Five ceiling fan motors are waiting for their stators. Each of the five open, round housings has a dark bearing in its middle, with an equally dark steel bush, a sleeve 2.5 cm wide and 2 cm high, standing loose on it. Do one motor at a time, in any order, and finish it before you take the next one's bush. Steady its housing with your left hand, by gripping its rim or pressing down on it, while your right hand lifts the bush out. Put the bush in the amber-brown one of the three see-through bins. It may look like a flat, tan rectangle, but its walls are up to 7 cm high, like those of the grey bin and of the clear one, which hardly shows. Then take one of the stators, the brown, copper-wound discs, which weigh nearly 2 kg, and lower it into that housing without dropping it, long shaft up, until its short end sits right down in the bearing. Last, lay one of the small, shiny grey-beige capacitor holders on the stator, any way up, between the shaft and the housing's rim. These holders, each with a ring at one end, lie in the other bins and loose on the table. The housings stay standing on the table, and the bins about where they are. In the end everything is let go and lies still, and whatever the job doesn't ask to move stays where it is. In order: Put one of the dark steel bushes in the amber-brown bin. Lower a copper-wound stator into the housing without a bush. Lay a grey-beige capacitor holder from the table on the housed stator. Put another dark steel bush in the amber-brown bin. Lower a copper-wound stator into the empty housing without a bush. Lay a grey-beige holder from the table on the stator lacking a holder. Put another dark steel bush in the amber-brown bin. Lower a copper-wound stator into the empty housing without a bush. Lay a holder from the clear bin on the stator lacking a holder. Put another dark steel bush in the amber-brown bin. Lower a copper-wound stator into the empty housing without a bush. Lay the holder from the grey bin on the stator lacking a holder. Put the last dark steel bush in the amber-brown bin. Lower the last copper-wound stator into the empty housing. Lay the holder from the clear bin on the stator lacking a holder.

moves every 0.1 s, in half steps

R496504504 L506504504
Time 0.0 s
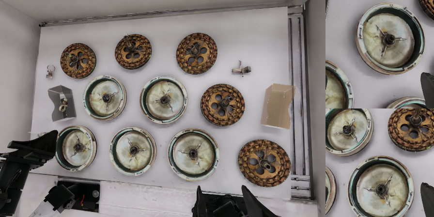C578 R517594221492546588597523497090 L391612244485545588589468531091

R492510508500498500500 L510508505500504500500
R483522521498492500500 L525518515500508500500
R476528533498488500500 L537526522498514502500
R463534546498482500500 L558534533498518502500
R447536553498472500500 L570536540498522504500
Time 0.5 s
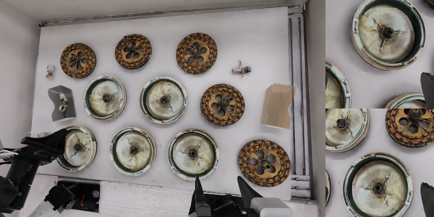C578 R516600224492551586598522496090 L394616245489547587591470528091

R437540562496466500500 L577538544500522502500
R436540566496466500500 L577536548500522502500
R440538566498468500500 L577534548502520502489
R438536564500468500500 L579530548502518502489
R440534564502468500486 L581532547504518502473
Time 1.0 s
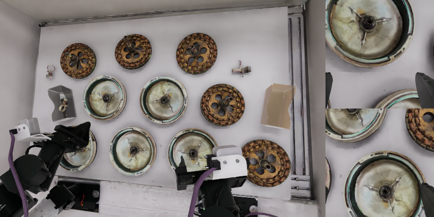C578 R505614235478561576597519512088 L408628252498553585596476517077

R442532565502472500486 L581532547504516502480
R444534567502472500475 L579532548504516502471
R444534567502474500484 L579532548504514502483
R446536567502474500477 L579530548504514500486
R446534565502476500487 L579524550504512500500
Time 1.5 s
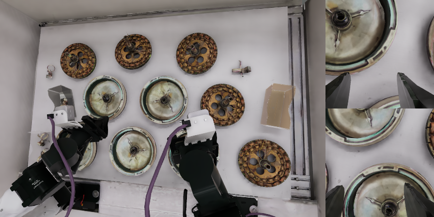C578 R496626247471568567596517524054 L421640259502557582598483510044

R446532565502476500488 L583516551506512498500
R446534565502476498500 L587508557508510498500
R446532565502476498500 L589506557508510496500
R444526569504478500500 L587508557508510498500
R440516574506478502500 L583510553508508498500
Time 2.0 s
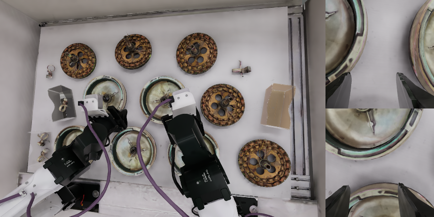C578 R490641256468577556594515532047 L434649266504560580599487504043

R434508578510476501500 L581510551508508498500
R432506578510476501500 L573504546508508496500
R434508574510476501500 L563498542508506496500
R447496557510482503500 L544488534510504493500
R453492551510484503500 L536482526510504493500
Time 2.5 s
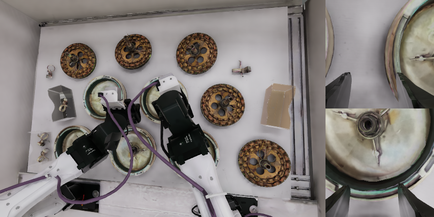C578 R482651266466580549590514540047 L443655271506561579599489501043

R457486547510486503500 L529480520510504493500
R455486549510486503500 L527480520508504494500
R460486542510488503500 L527482518508502494500
R464486534508490506500 L525480517508502494500
R468482532510492505500 L521480517508502494500
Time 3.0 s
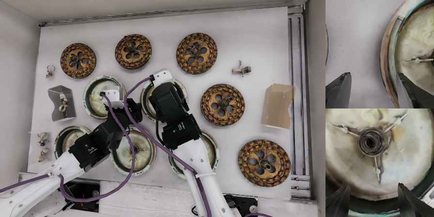C578 R479655271465581546589513544047 L444656272507561579599488500043

R466478534510492507500 L521478517508502494500
R466478532512492507500 L519478517508502494500
R468478530510492507500 L519478515508502496500
R470478528510494507500 L517480513506502496500
R468478530510494507500 L511488509
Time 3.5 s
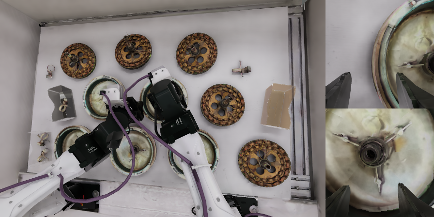C578 R477657273464581546588513545047 L446653273509559581599486499043

R470476528510494507500 L504494504
R473472524510494507500
R475470521510494507500
R477468519510494507500
R477468519510494505500
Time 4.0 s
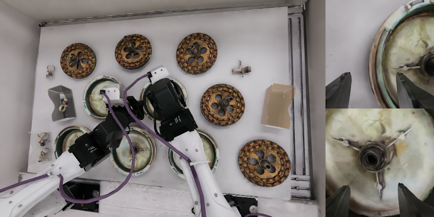C578 R476658274464581546588513545047 L447652274510558581599485499043

R477468519510494505500
R479472517510496505500
R487484511506498504500
R496496502
hold
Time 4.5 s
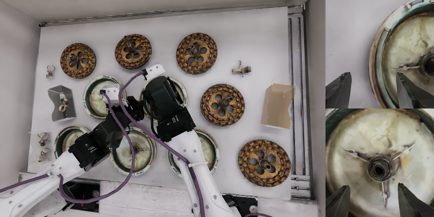C578 R473654276461578549587513548047 L447653274510558581599485499043

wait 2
R500506500 L502506500
R498514498 L504512502
R496532500 L506524508
R494548500 L509528512
R496558498 L509524514
R500562492494502496500 L509516516
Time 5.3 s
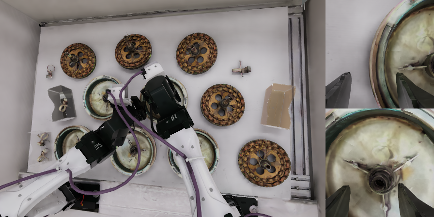C578 R471657278460576550586513549047 L448658274509560580599488499043

R503556490494502496500 L507510516506498496500
R504548492 L507508514506498496500
R506544492 L505510512
R505544490 L501510510
R507546488494502496500 L499510510
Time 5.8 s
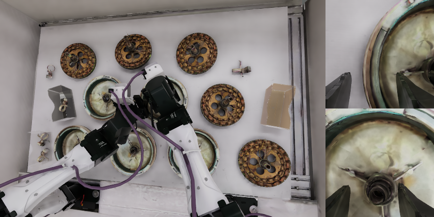C578 R470661280459576551586513549047 L449660276509559580599486499043

R507546488494502496500 L498512508
R509540485494502496500 L496510506
R509534483494502496500 L494508504
R511530481494502496500 L494506502
R511528481494502496500 L494504502
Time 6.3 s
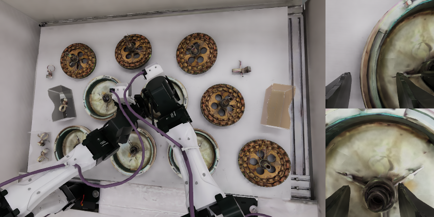C578 R470663280459576551586513549047 L450661276510558581599485498043

R511528481494502496500 L492506502
R511528481492502496500 L492506502
R509524483494502496460 L492506500500500502460
R505512490496502498460 L492506500498500502460
R504506494498502498466 L492504500498500502471
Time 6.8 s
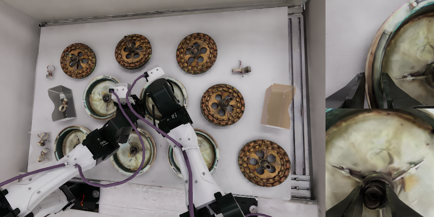C578 R471666278460577549586513549022 L449661277508557582599487499016

R504504496498502498479 L502502500498502496485
R504504496498502498479 L502502498498500496485
R502504496498502500479 L502502498498500496485
R502504496
R502502496
R502504494
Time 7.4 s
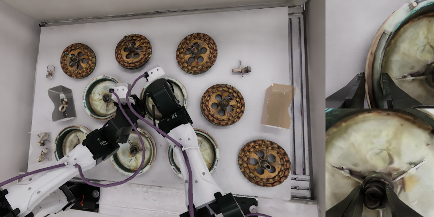C578 R471666278460577549586514549022 L449661277509557582599487498016

R502504494
R502504494
R502504496
R502504494
R502504494
R502504496
R502502496
R502504496
R502494496
R502486496
R502468496
R502450496
R508428498
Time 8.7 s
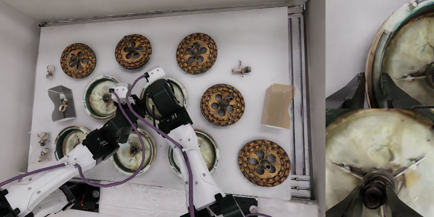C578 R471666277461579548587514548022 L449661277509557582599487498016

R512406505
R529390524506498500490
R547380543512494501490
R563386552514486501490
R579402554512478501490
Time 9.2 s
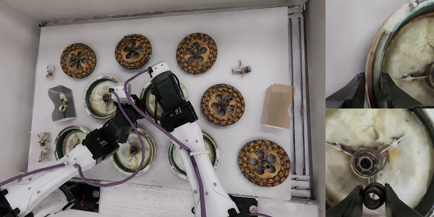C578 R479658277464583542587514547022 L449661277509557582599487498016

R583418545510472499490
R578426540510466497490
R576436538510462497490
R576448536508462496490
R580462533506462496490
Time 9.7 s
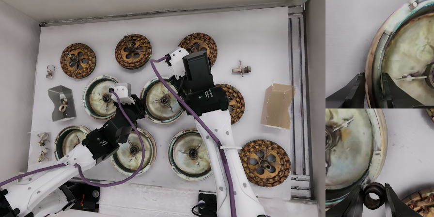C578 R496651283462585536581511558022 L449661277509557582599487498016

R584472527504462496490
R583474523504462496490 L500492498498500498525
R585470523506462496490 L500484498498500498525
R585470521508462496490 L500466500500500498523
R585472517508464496490 L496448500
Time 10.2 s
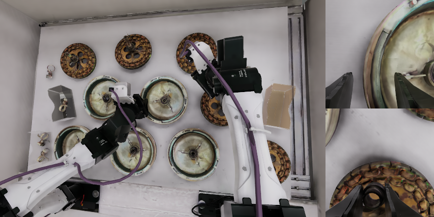C578 R512651285461588527572510568022 L449662277511559580599485498040

R587476511508464496490 L482430503502496504500
R587476509508464496490 L469412512504494502500
R586478505508464496490 L447404523506496500500
R588478503508464496490 L430410530506498500500
R588480499508466496490 L418428529502504504500
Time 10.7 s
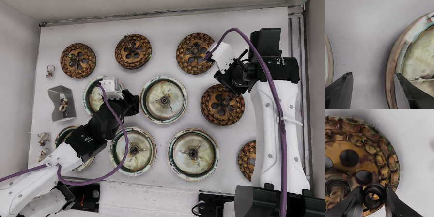C578 R531652285463591519560508580022 L440654280509561579599484502040

R588480495508466496490 L413448523498508508500
R588482491508466494490 L413468515495514512500
R590484491508466494490 L414478509493516514500
R592486489510466491490 L414482507491518515500
R595490486508468492490 L416480509493518512500
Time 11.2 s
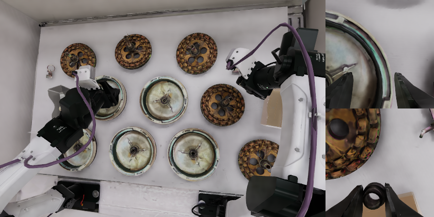C578 R547653281463592514547506588022 L422652286509565575599485501040

R597492482507474490490 L416480509493518512500
R597494482508478492490 L418480509495518512500
R593498483508488492490 L420480509495518512500
R589502483508498494490 L420478511495518512500
R568516490508502496490 L421476515495518512500
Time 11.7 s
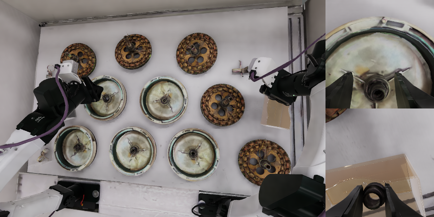C578 R563655277466593512543504590022 L404654288510571569599488498040

R550530495506502498490 L423472520497520512500
R528542500 L425468526499520512505
R520542507506498500490 L426474530499520512505
R517534511508496498490 L426486528495520512505
R515526513508496498490 L423496524491520513500
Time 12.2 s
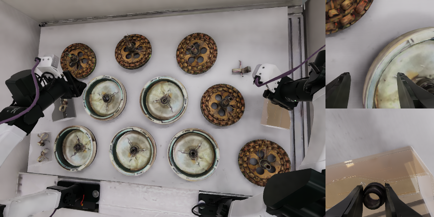C578 R566663274466593512545505589022 L387653293511574567599491494045

R513512515508496498490 L423496524491520513500
R515502513508496498490 L423494522491520513500
R513498511506498500490 L425492524491522513500
R512496507 L425494524491522513500
R510496505504498500514 L425496522491522513500
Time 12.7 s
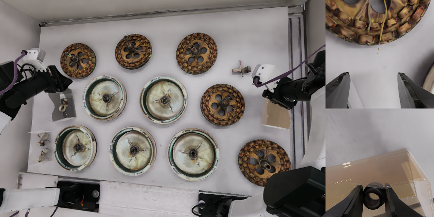C578 R567665275467593513544503590022 L371654298512577562599493489045

R510494505504498500513 L423498520491522513500
R508486506504498500512 L423498518489522513500
R506480508 L423498520489524511500
R506462506 L425500518489524511500
R506442506 L427504516489524511500
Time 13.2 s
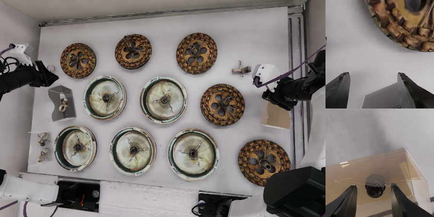C578 R567663276467593514543502590033 L351656304512581557598497483045

R502426506 L431506512490520509500
R498418502 L433506512490516509500
R480422507500504504500 L446506509492510506500
R461430512500506506500 L458506508494508504500
R439442524502516508500 L476504505496506504500
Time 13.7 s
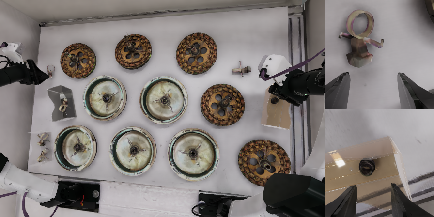C578 R567652279468593516544499590033 L338659306512583554598499481045

R422450535505526510500 L488502507496506502500
R410454545509534510500 L496496506498506504500
R413448555515540509500 L500490506500506504500
R417446559519544509500 L504488504500508504500
R419446559521546509500 L504488504500508504500
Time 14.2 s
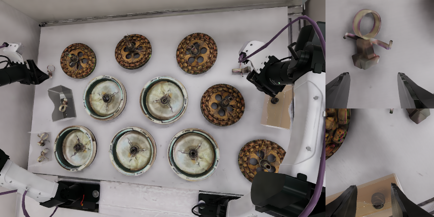C578 R552651286469593521557501582033 L336661307512584553598498481045

R419448559521548509508 L504488504500506504500
R417450561523548509508 L504488504500506504500
R421452563522548507512 L504488504500506502500
R426452564522548505506 L504488504
R430452566524550503507 L504494502
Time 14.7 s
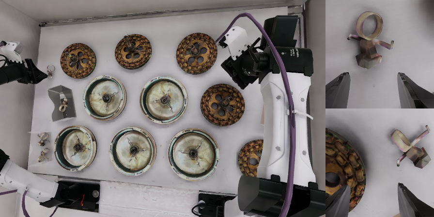C578 R538650294471591530573500569046 L336659307511584554598500479045

R432452566524552501500 L506504498
R432454566526552500500 L506508498
R432452568526552500500 L506506498
R434452570526554500500 L504504500
R434454572526554500500
